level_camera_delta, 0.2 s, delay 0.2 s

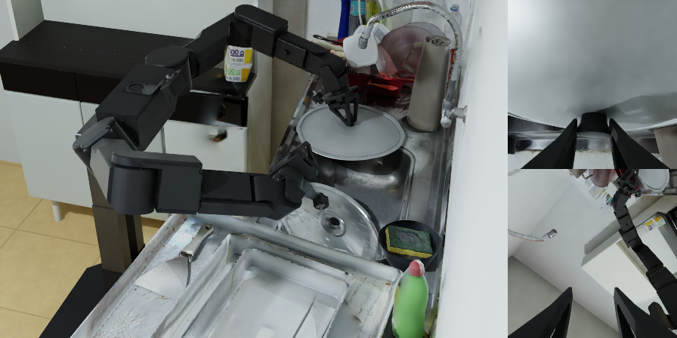R 102 882 1298, 26 -9 96, -63 74 24, 43. L 295 1134 1837, 36 87 -33, 61 5 79, 32. Base. Camera 1181, 0 58 81, 100 0 0

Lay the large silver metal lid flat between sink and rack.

R500500500500500500501 L499502500500500500468
